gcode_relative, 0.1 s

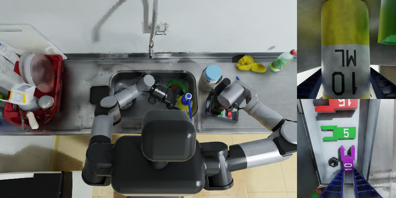R 290 -321 144, 1 0 -100, -98 22 -1, 19. L 331 -189 113, -30 -84 -45, 94 -34 0, 88. Camera -18 29 1218, 33 0 -94, -1 -100 0

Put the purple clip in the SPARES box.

T1 G91 G1 X0.2 Y0.2 Z1.0 A0.0 B0.0 C0.0 S0.0
T2 G91 G1 X0.0 Y0.0 Z0.0 A0.0 B0.0 C0.0 S47.8
